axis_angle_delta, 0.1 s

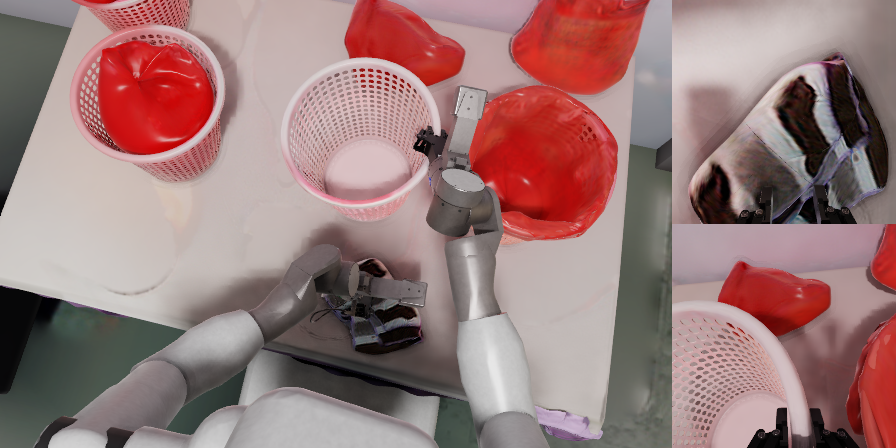R 611 -74 312, 73 14 -67, 4 -98 -17, 17. L 327 -23 60, 2 -31 -95, -100 -4 -1, 34. Camera 109 5 1355, 27 6 -96, 21 -98 0

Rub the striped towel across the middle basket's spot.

right position: 0.0 0.0 0.0; gripper: 0.0
left position: 0.0 0.0 -0.5; rotation: -0.48 0.58 0.66 0.2; gripper: 3.5
